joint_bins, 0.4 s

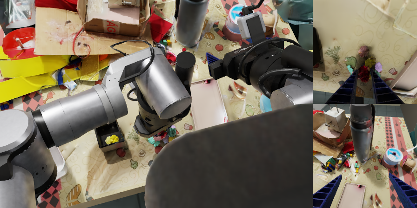R joints -10 -8 -6 -139 -14 87 -93, 435 -221 179, 80 12 -59, 15 -99 0, 103. L joints -76 21 -73 -81 70 82 -2, 325 -28 27, 0 0 -100, 26 -97 0, 29. Camera 101 46 836, 34 -10 -93, -27 -96 0

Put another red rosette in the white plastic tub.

128 128 128 128 128 128 128 255 127 127 128 129 128 129 128 0
